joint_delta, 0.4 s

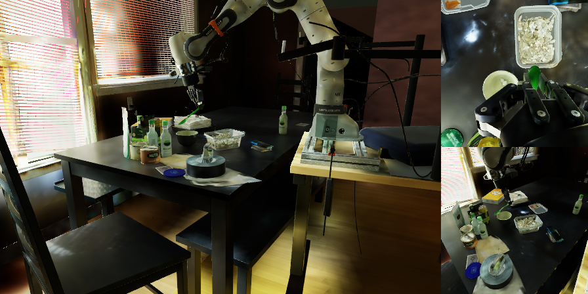R joints 8 30 -1 -100 -11 115 -33, 592 27 208, -23 -21 -95, -73 68 3, 20. Camera 9 1421 427, 31 -91 -27, -95 -32 0

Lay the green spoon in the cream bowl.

R503525498530476482522480
